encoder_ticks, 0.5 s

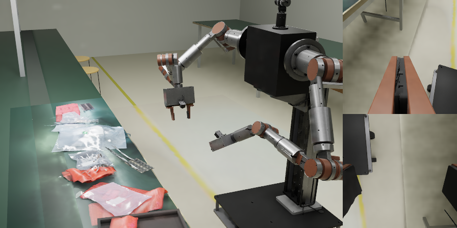R joints -47 71 57 -105 55 112 -25, 500 -142 165, 1 27 -96, 100 -2 0, 72. L joints -96 -55 165 -127 13 42 -34, 434 98 100, 30 -77 -57, -93 -36 0, 0. Torso joints 542. Base. Camera 1161 1598 858, -31 -89 -34, -94 33 0
1513,2860,2697,857,2671,3320,1763,72,954,1420,3930,601,2196,2531,1663,0,542,0,0,2048

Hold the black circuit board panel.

1513,2859,2697,856,2671,3320,1763,72,954,1420,3930,601,2196,2531,1663,0,542,23,10,2048
